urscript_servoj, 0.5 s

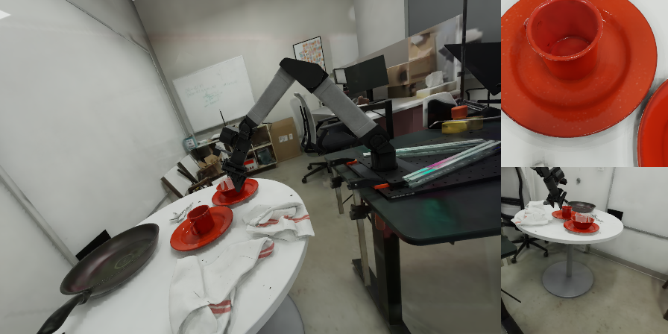R joints -12 122 88 -19 -20 -21, 503 -63 116, 62 22 -75, 29 -96 -4, 60. Camera 280 567 391, 22 -93 -30, -94 -12 -30
servoj([-0.2122, 2.1294, 1.5306, -0.3388, -0.3558, -0.3732])
rq_move(50)

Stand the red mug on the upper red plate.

servoj([-0.2459, 1.7588, 1.3906, -0.3996, -0.2576, -0.2422])
rq_move(48)
